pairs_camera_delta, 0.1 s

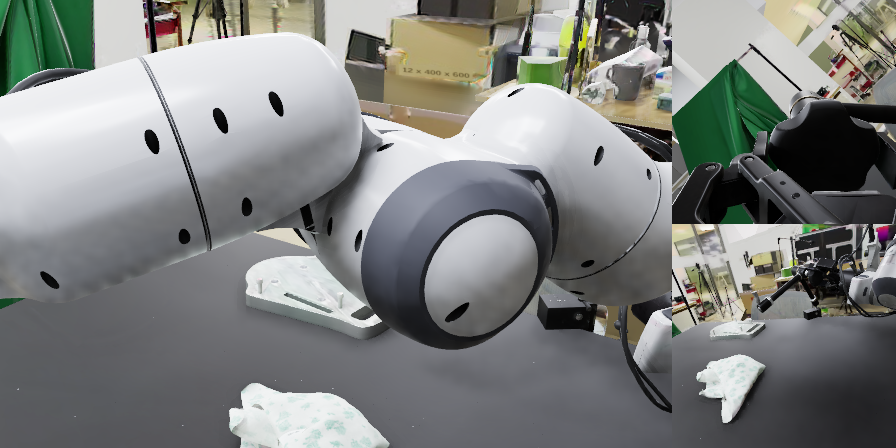R 303 12 918, -44 -52 73, 52 52 68, 74. Camera 566, 0 -93 -38

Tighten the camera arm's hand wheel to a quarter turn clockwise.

position x=+2 y=+1 z=-1 rotation rx=-6.8 ry=-8.7 rz=+12.3 grip=-41
